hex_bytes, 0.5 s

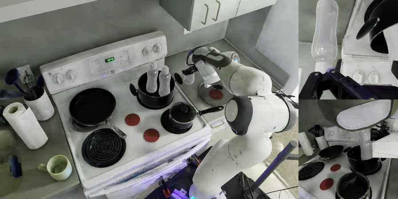R 223 938 1021, -47 68 57, -79 -3 -62, 88. Camera 1147, 0 76 65, 100 0 0

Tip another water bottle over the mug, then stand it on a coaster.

7ADAE374D7C2839765001
